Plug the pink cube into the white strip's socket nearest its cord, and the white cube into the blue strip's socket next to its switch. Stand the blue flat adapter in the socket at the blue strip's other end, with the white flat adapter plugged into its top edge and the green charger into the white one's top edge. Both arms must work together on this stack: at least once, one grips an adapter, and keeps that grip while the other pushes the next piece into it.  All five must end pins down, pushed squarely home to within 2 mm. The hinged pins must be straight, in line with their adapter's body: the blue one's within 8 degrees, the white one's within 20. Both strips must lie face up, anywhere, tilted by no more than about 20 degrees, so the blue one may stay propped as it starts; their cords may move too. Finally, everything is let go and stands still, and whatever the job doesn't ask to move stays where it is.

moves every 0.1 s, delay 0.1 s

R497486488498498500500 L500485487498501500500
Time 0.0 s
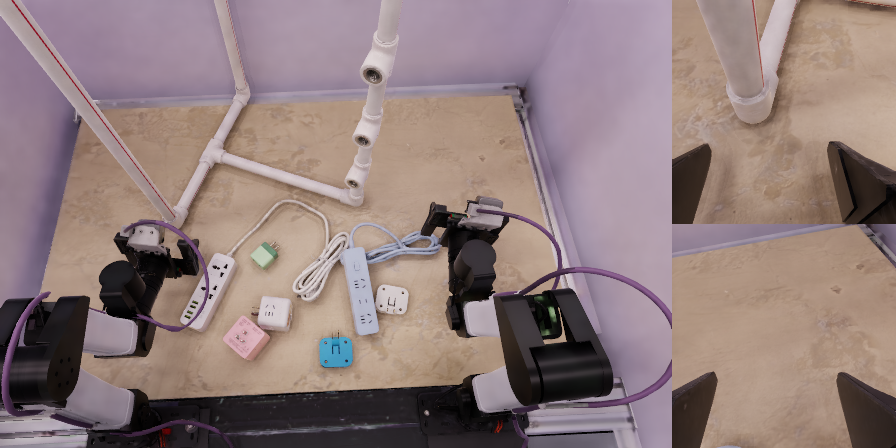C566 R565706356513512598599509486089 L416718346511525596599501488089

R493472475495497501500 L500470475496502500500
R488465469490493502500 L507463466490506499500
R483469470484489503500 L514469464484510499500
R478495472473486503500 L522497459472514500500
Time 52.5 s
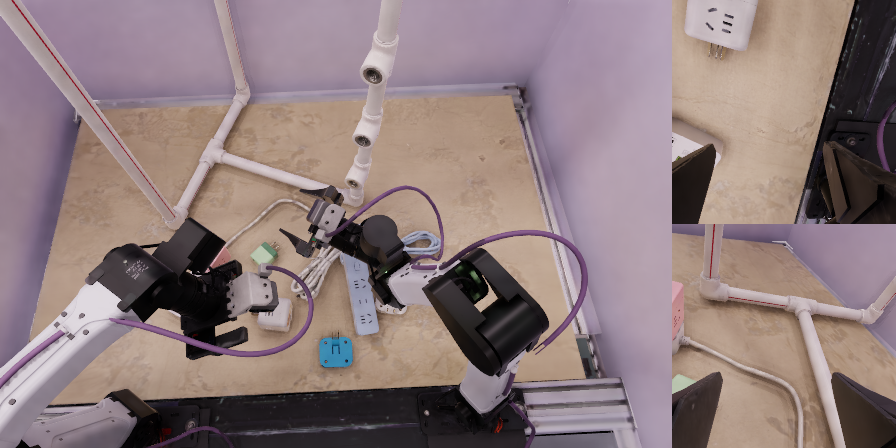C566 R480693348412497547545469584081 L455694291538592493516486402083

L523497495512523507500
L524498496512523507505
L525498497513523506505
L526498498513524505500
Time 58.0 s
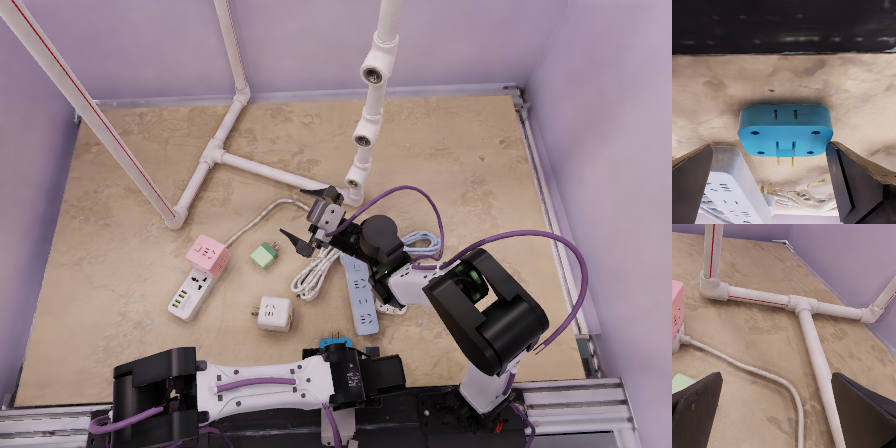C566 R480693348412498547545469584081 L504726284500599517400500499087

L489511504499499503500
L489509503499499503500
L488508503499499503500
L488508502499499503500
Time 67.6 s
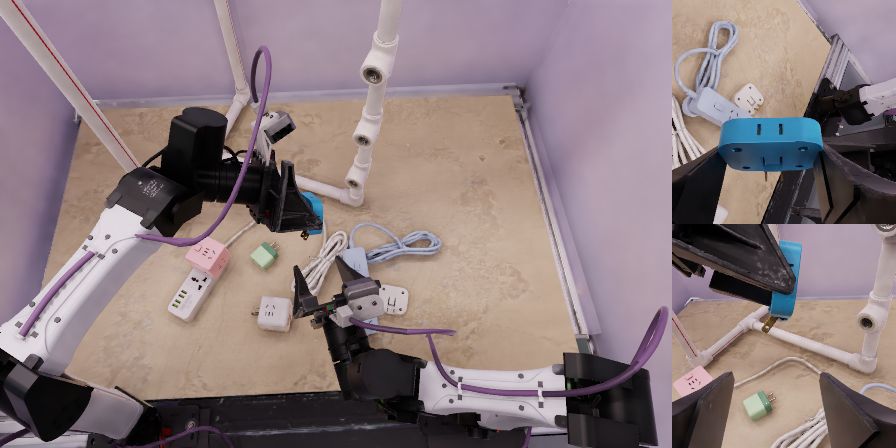C566 R495664312472488595594518530063 L494658329590542514540437434065

R496504511500500506500 L499502500
R495503509500500506500
R494502508500500505500
R494501508500500505500
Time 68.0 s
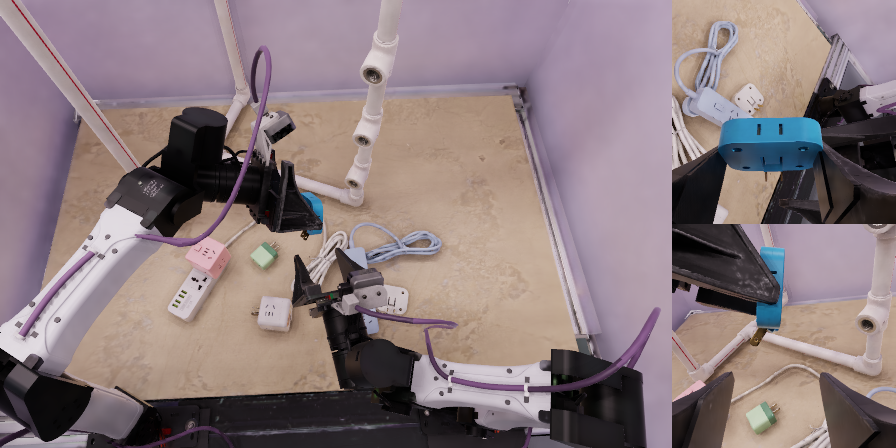C566 R495665316475487596593524527063 L494658329590542514540437433065

R494499509501500505500
R494498507501499505500
R494498503501498503500
R494498500
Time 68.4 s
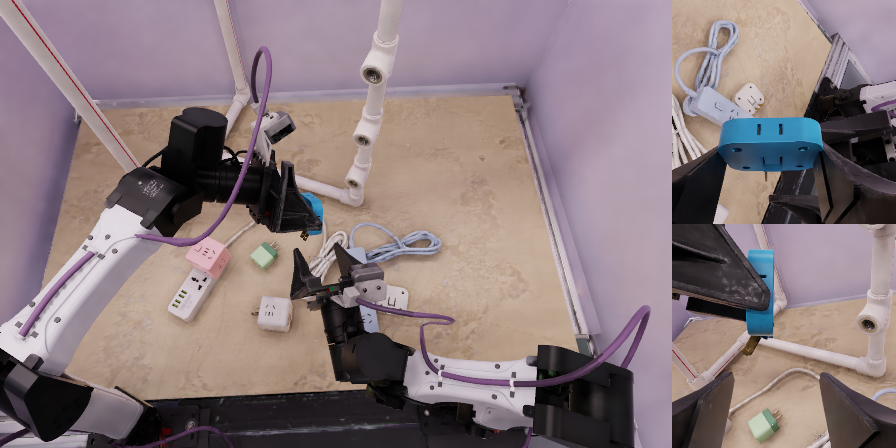C566 R495666319478487597593528525063 L494658329590542514540437433065

R494498499
R495499500
R495499500
R495499500
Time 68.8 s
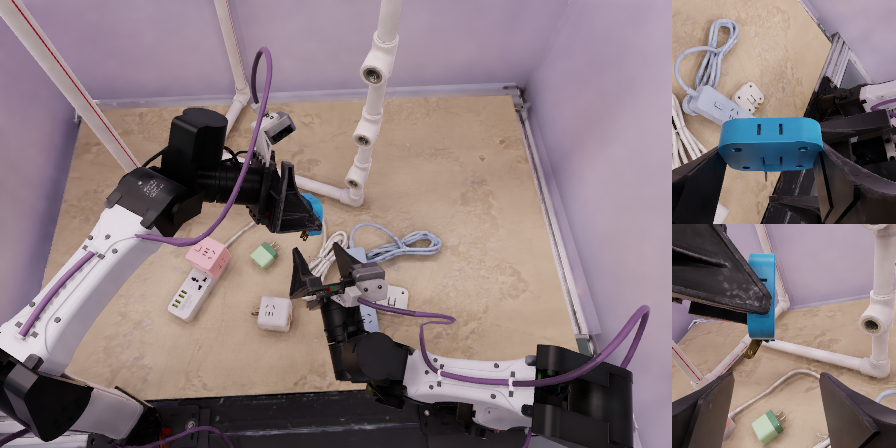C566 R494666319478486596592530526063 L494658329590542514540437434065

R496500500
R498501500
R499502500
hold
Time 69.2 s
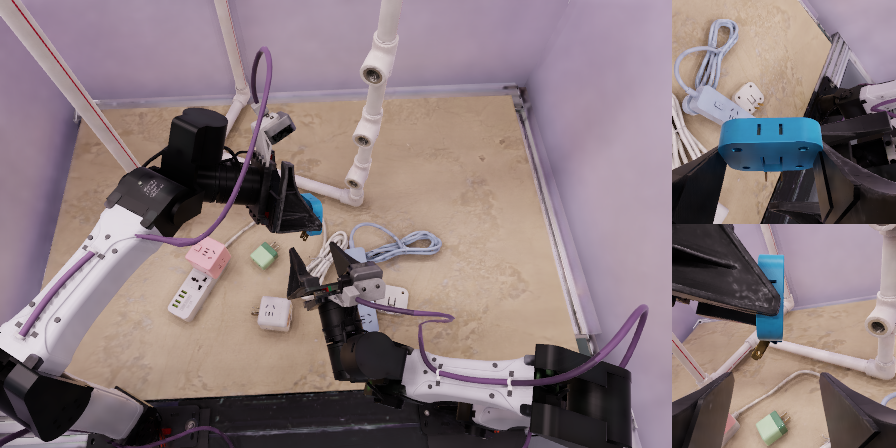C566 R493665319476485596591530527063 L494658329590542514540437434065

hold
R502498505500501500500
R503494509
R504492511500501501500
R503492510
R503495505
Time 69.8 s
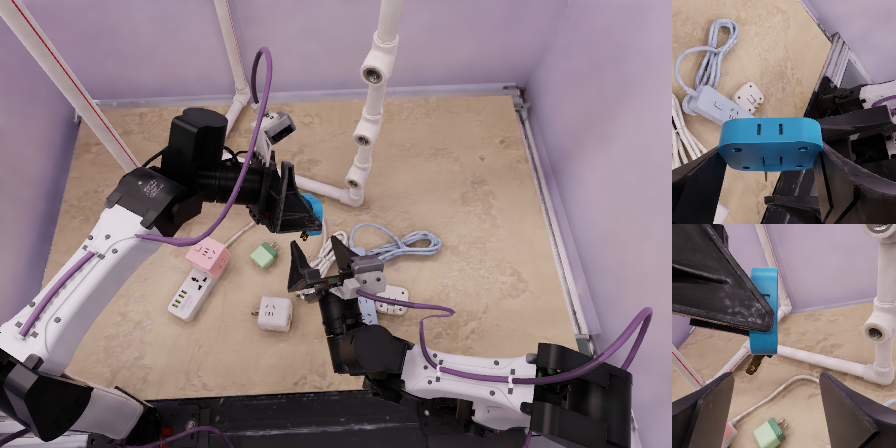C566 R494664321478485596592530526063 L494658329590542514540437434065

R503496502
R505497500
R507498500
R510499501
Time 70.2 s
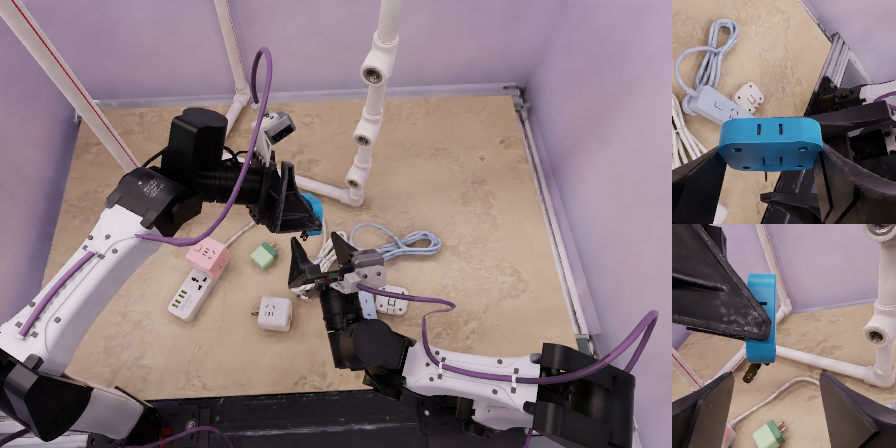C566 R494664323477485596592530526063 L494658329590542514540437434065

R512501500
R512504500
R512508499
R512511500
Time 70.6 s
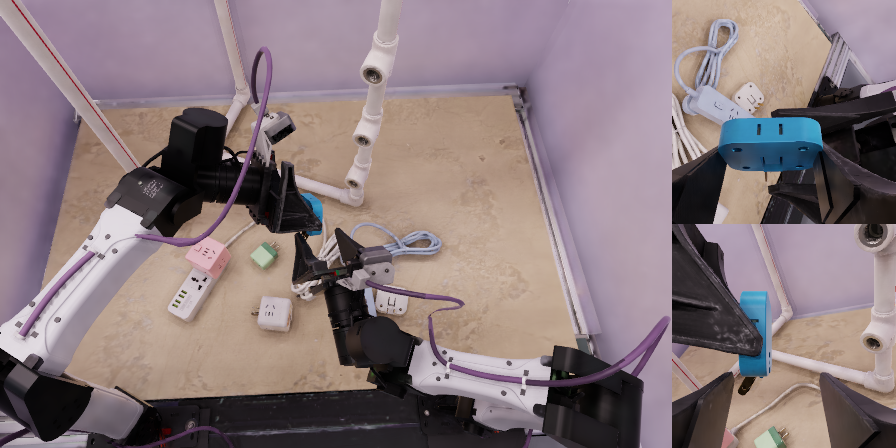C566 R496662324478484596591533526063 L494658329590542514540437434065

R511512499
R509510499
R509510499
R509509499499502498500
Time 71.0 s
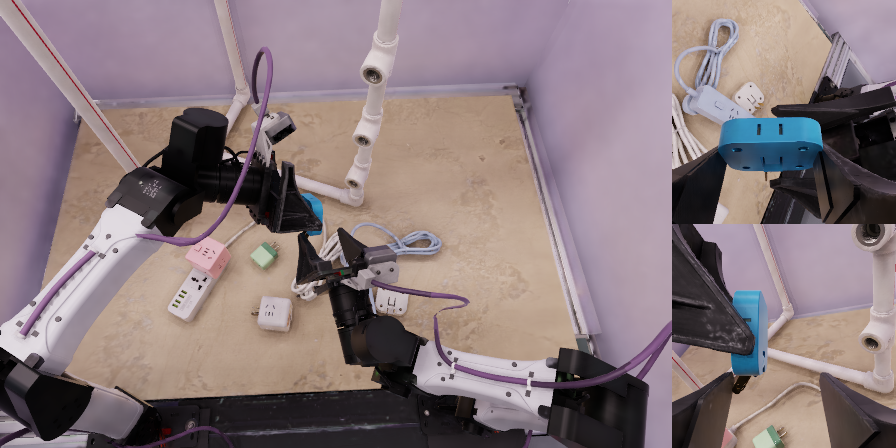C566 R497662324476484596590533528063 L494658329590542514540437434065

R509509499499502498500
R509509499499502498500
R508508500499502498500
R507505500
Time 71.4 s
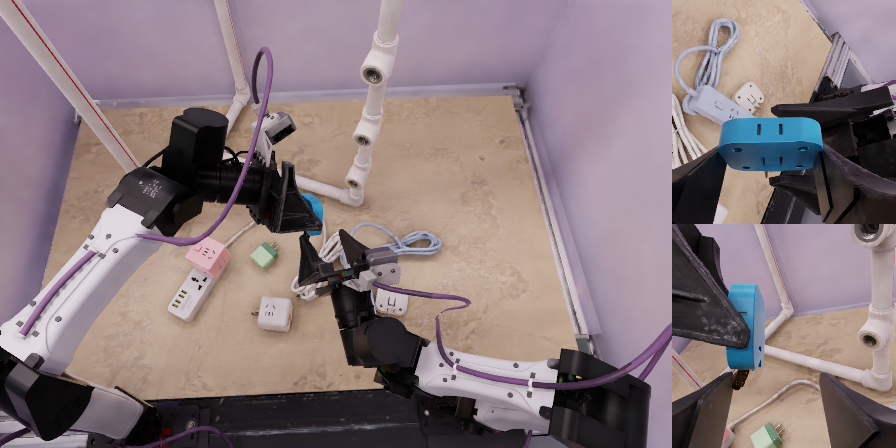C566 R497663323476484596590532528063 L494658329590542514540437434065

R504503501
R504502501
R503501501
R503502501
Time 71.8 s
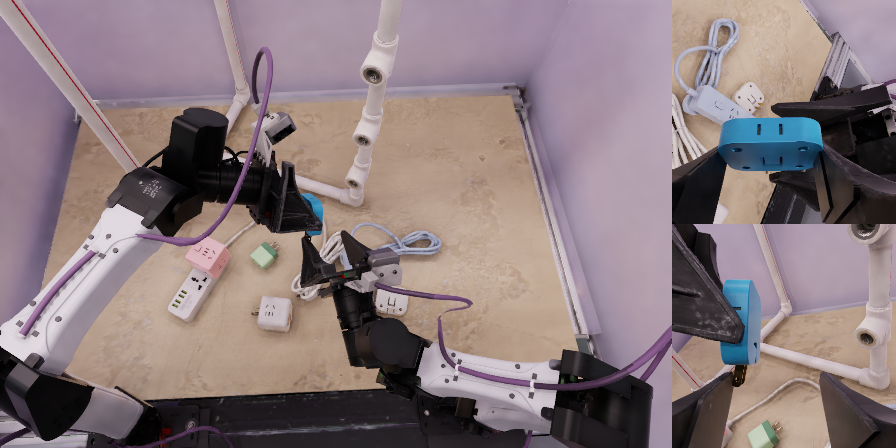C566 R498664323475484596590532529063 L494658329590542514540437434065

R502501501
R502501501
R502501501
R502501501
R502501501
R502501501
R502501501
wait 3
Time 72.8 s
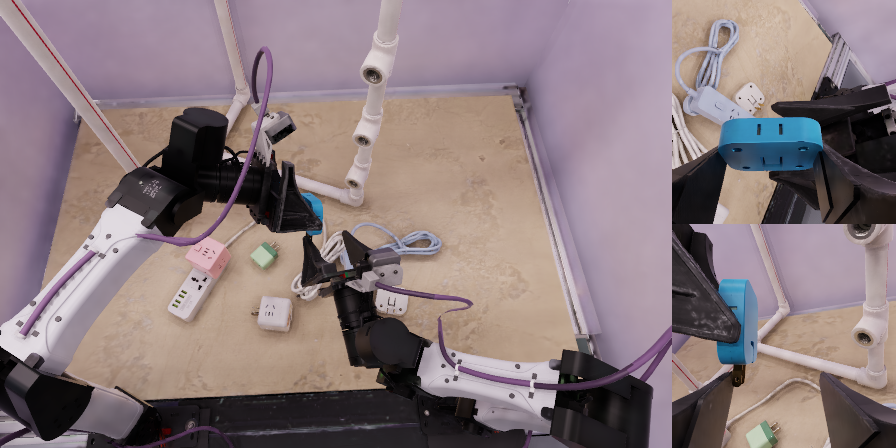C566 R498664323476485596591532527063 L494658329590542514540437434065

hold
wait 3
R499500500500500500518
R499500500500500500518
R498500499500499500513
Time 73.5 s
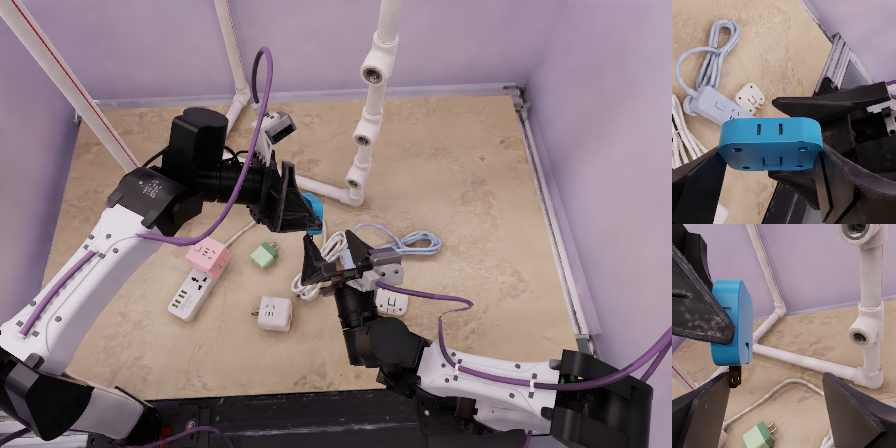C566 R500665324479485597592531525074 L494658329590542514540437434065

R493499497501497500500
R492498497501496500500
R492498497501496500500
R494499497501497500500
R490508488
R485517479
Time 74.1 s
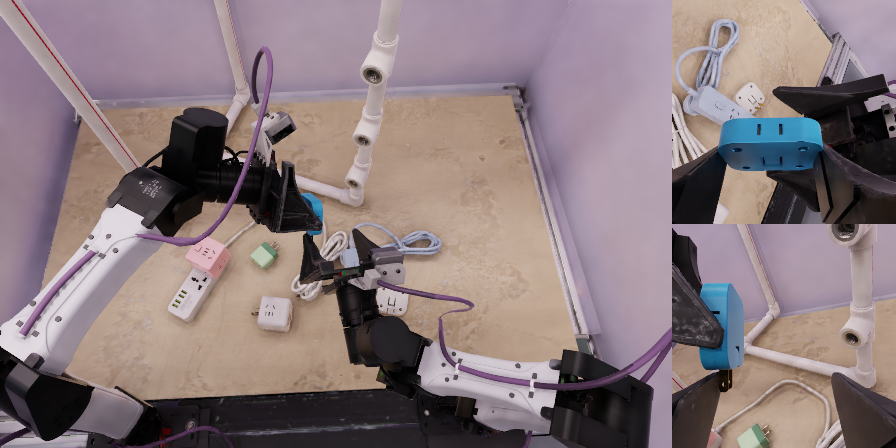C566 R501665325480485597592531523081 L494658329589542514540437434065

R487518478
R495509485501501503500
R510500492501504499500
R516501493500503491500
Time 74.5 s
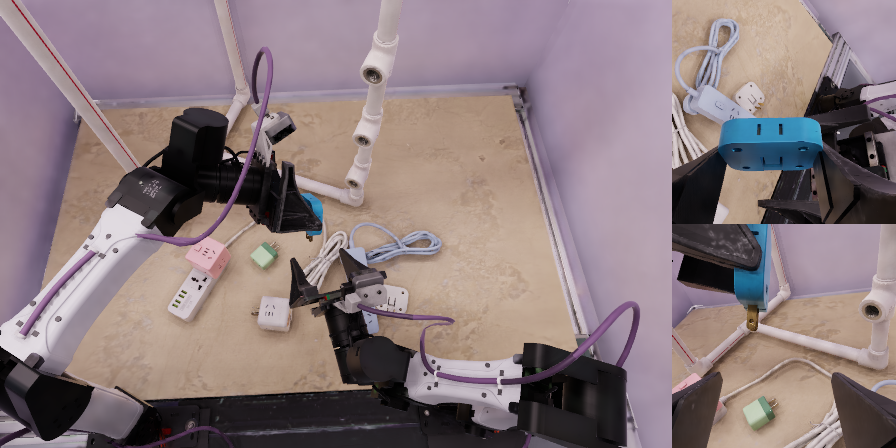C566 R495672318474487596592526529081 L494658329589543514540437434065

R520507492498501482500
R521509492496500478500
R521513492494499474500
R520522492491499471500
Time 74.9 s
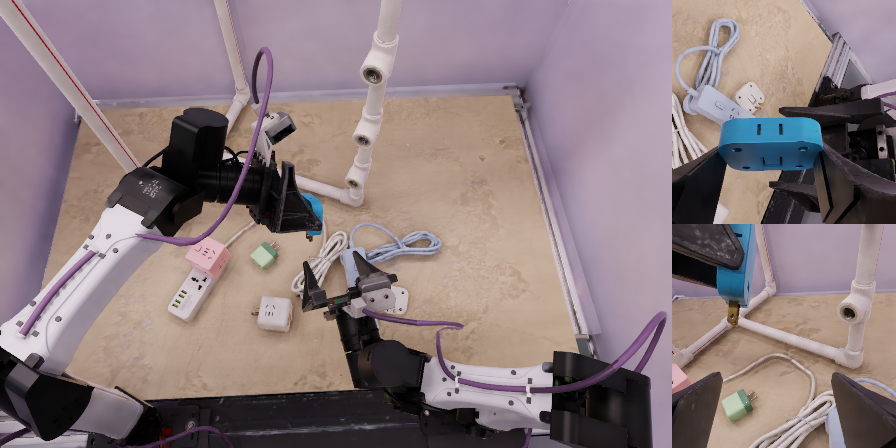C566 R501672316474490596595515527081 L494658329589543514540437434065

R520528493488498469500
R520528493486497469500
R520525493484496472500
R520520493482496476500
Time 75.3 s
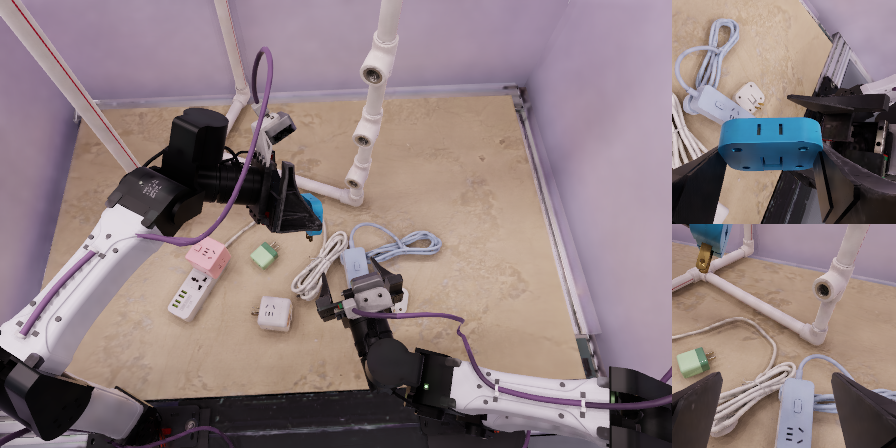C566 R507678314472503596596492529081 L494658329589543514540437434065

R523521494479497479500
R524522494477497480500
R525522493475497483500
R526521491474497485500
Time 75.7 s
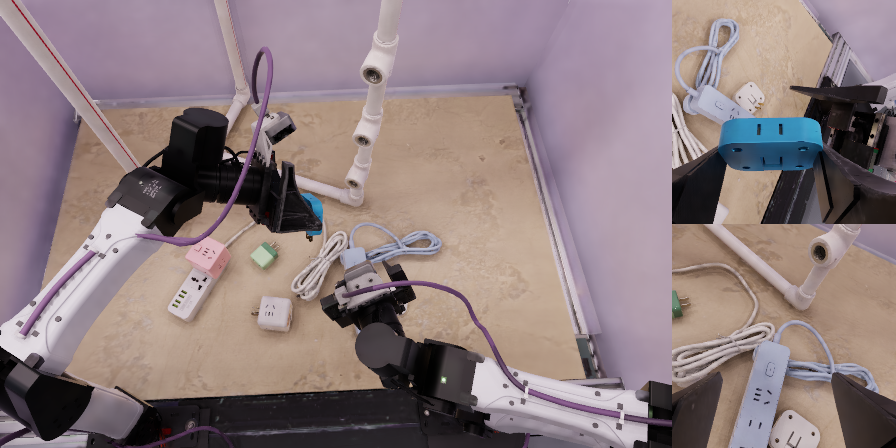C566 R513683313471529591589474536081 L494658329589543514540437434065

R526519490472497489500
R525518489472497492500
R524516489471498495500 L501499500501500500490
R522516488470498497500 L502499501
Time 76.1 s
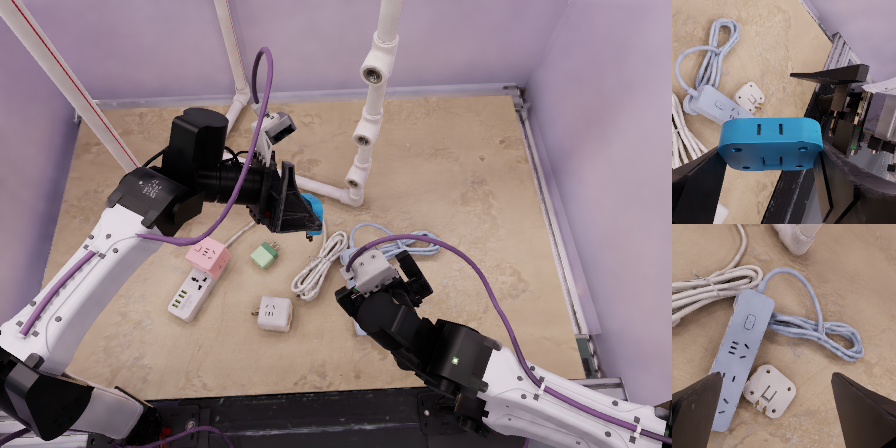C566 R522689312476555580584471545081 L494658329589543514540437434065

R520515487470498500500 L509511495509503501490
R518513487470498503500 L516522490516505502490
R517511487472497506500 L519534482523507503490
R515509488473497508500 L518539479526508503490
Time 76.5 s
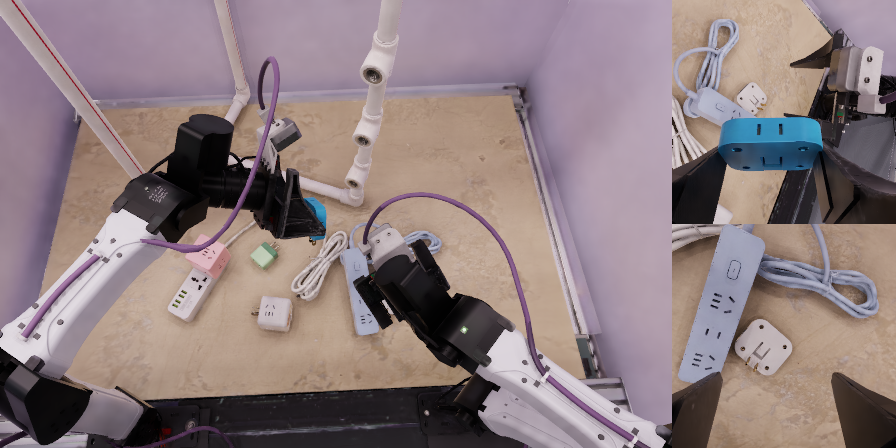C566 R530695311481577561585482549081 L496661326589543513538441429065

R507503490481496508500 L512526490523505501490
R505502490482496510500 L512522494525504499490
R505501492482497511500 L513524493527504498490
R505498495486499510500 L511523492522503499490
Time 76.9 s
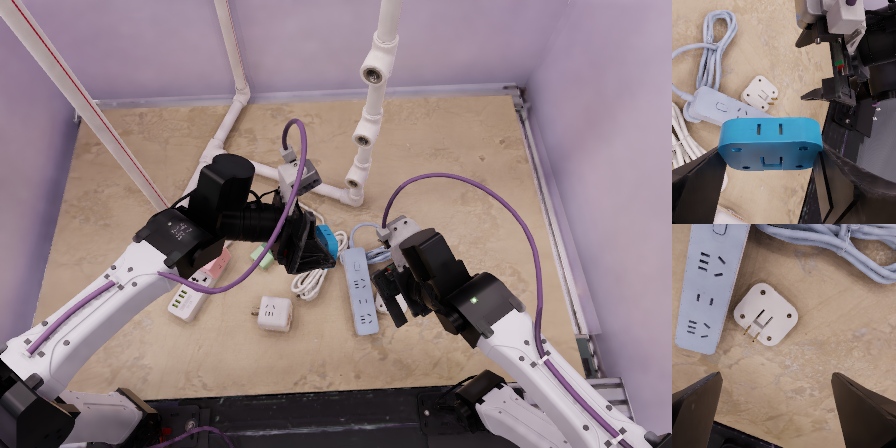C566 R536700308477588542586499551081 L500671319589543513533455417065

R506499496485500511500 L514525489523503499490
R505499494485499513500 L516523491525503498490
R505497497488500512500 L513521493522502498490
R507498497488501513500 L515523489523503498490
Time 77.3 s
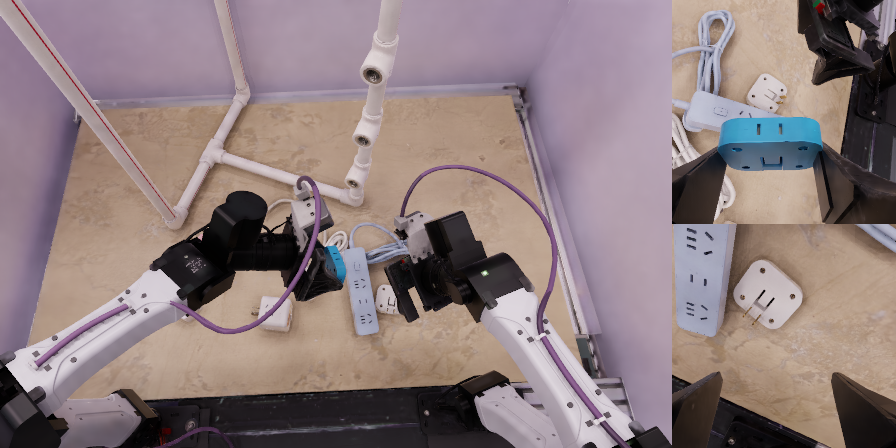C566 R540702307471592527588514546081 L503680313590542514528470409065

R505498496488501515500 L517521490525502496490
R504496498490501514500 L514519491523501496490
R505498498489503515500 L516521488523502496490
R504497497489503517500 L519518490525501494490
